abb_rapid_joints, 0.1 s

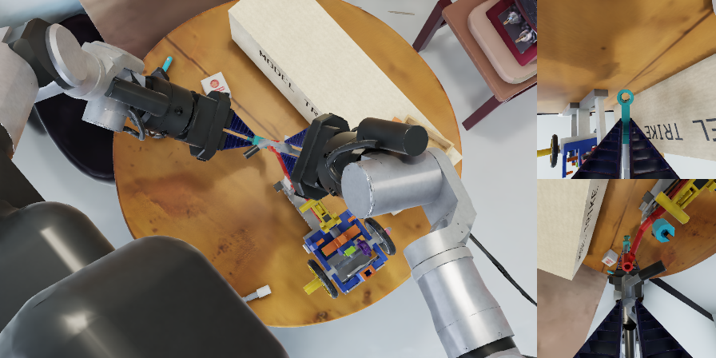R joints -72 -28 75 -80 -90 50 28, 332 103 277, -7 48 -88, -87 -45 -18, 17. L joints -38 41 -106 -47 53 -38 -93, 326 189 77, 45 -59 -67, 85 50 13, 9. Camera 166 -33 1312, 11 12 -99, 74 -67 0
T_ROB_R: MoveAbsJ [-72.1,-28.4,75.2,-79.5,-89.6,49.7,28.0], vmax, fine, tool0;
T_ROB_R: g_MoveTo 17.5;
T_ROB_L: MoveAbsJ [-38.0,41.2,-106.1,-46.5,53.4,-38.4,-92.7], vmax, fine, tool0;
T_ROB_L: g_MoveTo 9.5;

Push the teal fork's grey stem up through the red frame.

T_ROB_R: g_MoveTo 0.0;
T_ROB_L: MoveAbsJ [-35.3,39.6,-100.3,-42.2,44.7,-39.9,-95.8], vmax, fine, tool0;
T_ROB_L: g_MoveTo 0.0;
